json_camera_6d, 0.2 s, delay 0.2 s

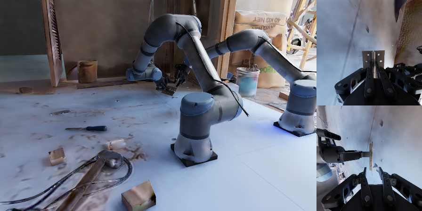R 140 -166 1475, -53 82 -20, 53 50 69, 41. L 66 -131 1483, 53 50 69, 53 -82 19, 12. Camera 447, 0 -94 -35
{"right": {"position": [0.140, -0.166, 1.475], "rotation": [-0.664, -0.261, 0.701, 0.526, 0.504, 0.685], "gripper": 0.041}, "left": {"position": [0.066, -0.131, 1.483], "rotation": [-0.660, -0.265, 0.703, 0.534, -0.824, 0.191], "gripper": 0.012}}

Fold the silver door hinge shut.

{"right": {"position": [0.123, -0.138, 1.468], "rotation": [-0.665, -0.260, 0.700, 0.524, 0.505, 0.686], "gripper": 0.042}, "left": {"position": [0.066, -0.132, 1.483], "rotation": [-0.660, -0.264, 0.704, 0.533, -0.825, 0.191], "gripper": 0.000}}
